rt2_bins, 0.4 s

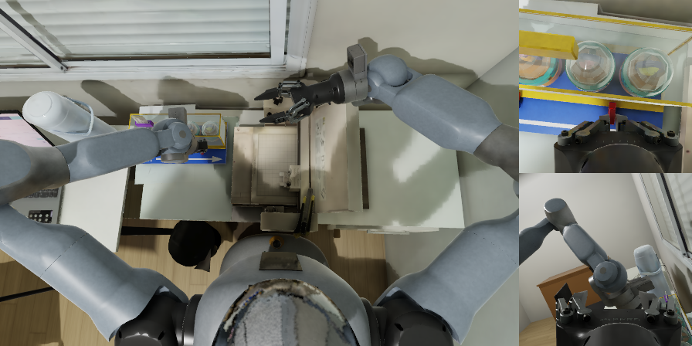R 443 41 361, -24 97 -6, 90 20 -38, 73. L 442 258 42, 19 0 -98, 10 -99 2, 9. Camera 145 9 1002, 22 5 -97, 1 -100 -5

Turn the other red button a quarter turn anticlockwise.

0 128 128 128 128 128 128 71 129 127 128 128 128 128 196
